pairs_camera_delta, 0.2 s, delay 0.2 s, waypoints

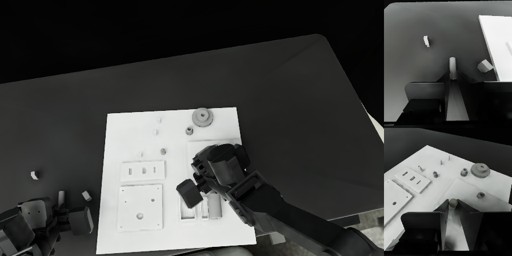R 23 99 746, -43 -19 88, 80 -53 28, 13. L -332 199 724, -12 -32 94, 99 -14 8, 10. Camera 758, 0 -45 -89

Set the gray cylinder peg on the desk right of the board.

R: position x=+0 y=-2 z=-4 rotation rx=-0.4 ry=+0.1 rz=+0.4 grip=-7 | L: rotation rx=-0.4 ry=+0.5 rz=+0.1 grip=+18
